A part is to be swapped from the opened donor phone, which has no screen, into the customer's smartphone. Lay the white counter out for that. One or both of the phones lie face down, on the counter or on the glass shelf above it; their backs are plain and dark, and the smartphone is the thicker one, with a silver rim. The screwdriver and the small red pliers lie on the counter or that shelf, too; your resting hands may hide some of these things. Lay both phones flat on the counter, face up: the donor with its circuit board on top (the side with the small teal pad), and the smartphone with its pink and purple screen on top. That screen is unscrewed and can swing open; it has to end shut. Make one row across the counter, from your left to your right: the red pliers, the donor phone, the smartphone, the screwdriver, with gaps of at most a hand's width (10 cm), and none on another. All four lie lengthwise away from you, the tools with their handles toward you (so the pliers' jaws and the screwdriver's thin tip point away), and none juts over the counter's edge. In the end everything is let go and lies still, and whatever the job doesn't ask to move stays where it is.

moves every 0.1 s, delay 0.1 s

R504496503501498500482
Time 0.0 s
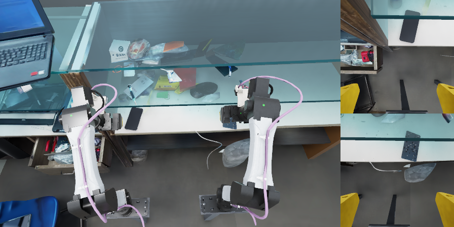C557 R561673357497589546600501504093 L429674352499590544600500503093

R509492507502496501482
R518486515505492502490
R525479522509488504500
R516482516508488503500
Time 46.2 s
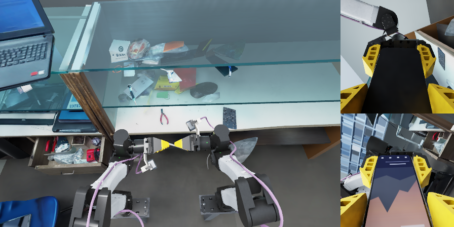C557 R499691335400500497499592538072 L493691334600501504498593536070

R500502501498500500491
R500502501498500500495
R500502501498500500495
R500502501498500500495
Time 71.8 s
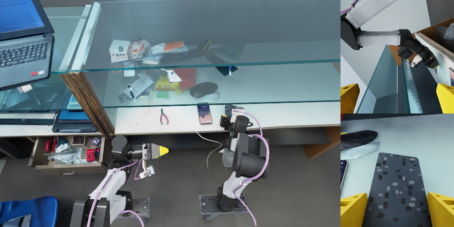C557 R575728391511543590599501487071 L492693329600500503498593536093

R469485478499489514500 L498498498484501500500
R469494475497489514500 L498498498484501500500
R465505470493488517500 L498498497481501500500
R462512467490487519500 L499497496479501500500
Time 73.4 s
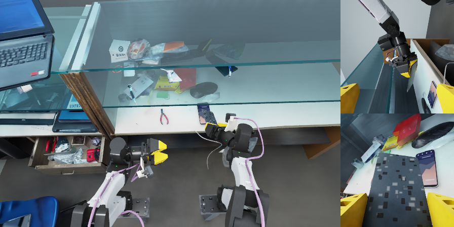C557 R543707368453532582581553526071 L491691327600500503500600498093

R457511465484482523500
R456510463483480525500 L500498501
R457510462482480525500 L500498501
R459509463481479524500 L500498501
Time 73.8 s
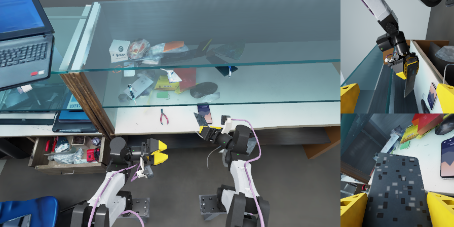C557 R533704361436527572565568534071 L491691326600500502500600498093

R461507463480479523500
R462505464479478523500
R464501466481478521500
R466497468483477520500
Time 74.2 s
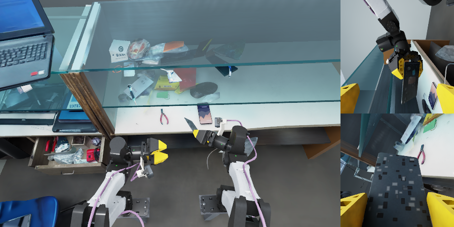C557 R523701353419520555544583535071 L491691327600500502500600498093

R468492470487477518500
R470490472489476516500
R471495472485476515500
R472499472481477513500
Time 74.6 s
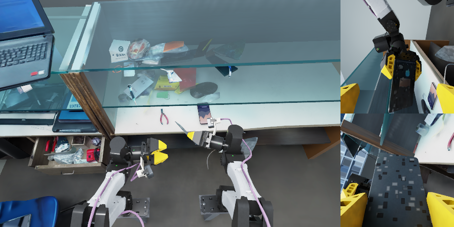C557 R513693346406507533520591537071 L491691327600500502500600498093

R474503473476479511500 L500500500
R476507475474481509500
R484511482477486506500
R487513485478489504500 L499500500
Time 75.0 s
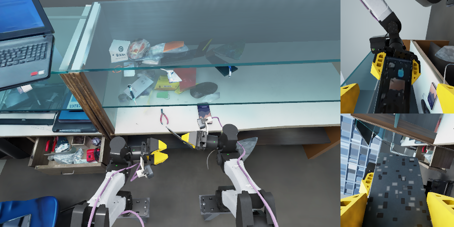C557 R505689339401502513505597526071 L491691327600500502500600498093

R489513487480491502500
R489514487480492501500
R490515489481493501500
R492515492482494501500
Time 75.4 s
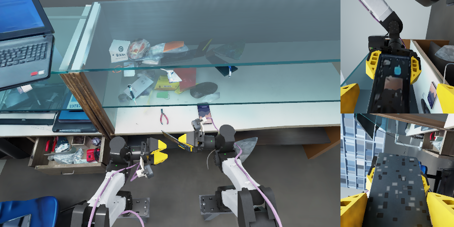C557 R502688335400500504501599516071 L491691327600500503500600498093

R492515493484495500500
R493516493484495500500 L500500500
R492516493484496500500
R494517495485497499500
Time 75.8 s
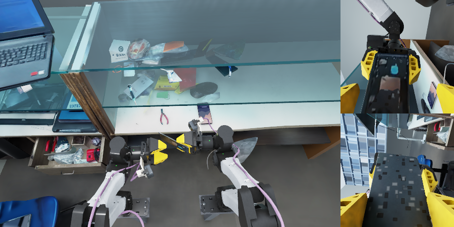C557 R500686333400499498499599511071 L491691327600500503500600498093

R497518498487499499500
R499519500488500498500
R499519500489500498500
R499520501489500498500
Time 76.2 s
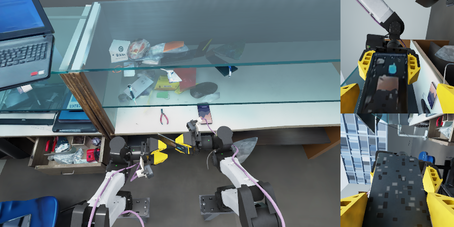C557 R499686333400499496498600508071 L491691327600500503500600498093

R499520501489501498500
R499519501490501498500
R499515500492501499500
R499509501496500499500
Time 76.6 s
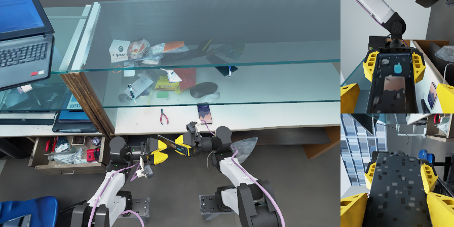C557 R499690332400500496500600500071 L491691327600500503500600498093

R500504501
hold
R500498501
R500497501
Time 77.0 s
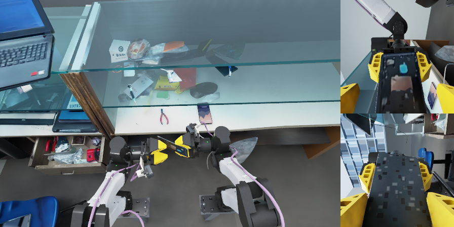C557 R499691332400500496500600497071 L491691327600500503500600498093

R500497501
R500497501
R500497501
R500497501
R500497501
R500497501
R500497501
R500497501
R500497501
R500497501
R500497501
R500497501
hold
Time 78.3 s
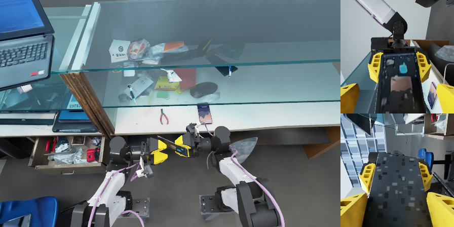C557 R499691333400500496500600498071 L491691327600500503500600498093

hold
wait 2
L502501505
L504501510
L504501509
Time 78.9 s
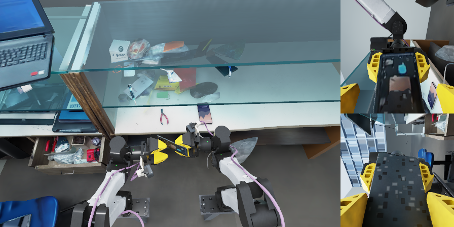C557 R499691333400500496500600499071 L491691328600500503500600497093

L505500509
L505499507
L505498509503499500500
L506499509
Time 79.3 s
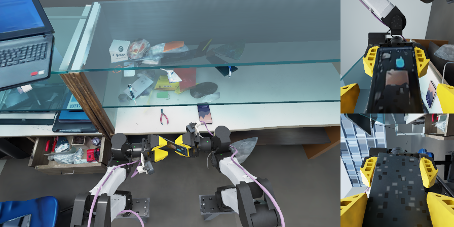C557 R499691333400500496500600499071 L491692331600500503500600496093

L505500505
L506500505
L506500507
L506500507
